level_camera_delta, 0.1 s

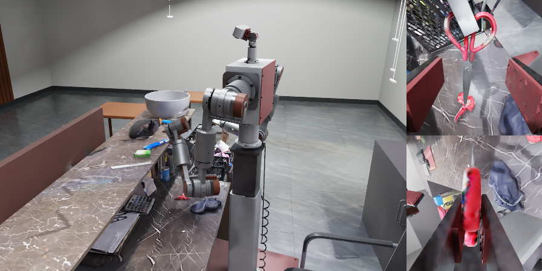R -10 799 1857, -15 59 -79, 25 80 55, 10. L -52 762 1779, 37 69 62, 78 13 -61, 49. Camera 1043, 0 34 94, 100 0 0

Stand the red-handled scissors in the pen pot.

R500500500500500500494 L498480487509498486507
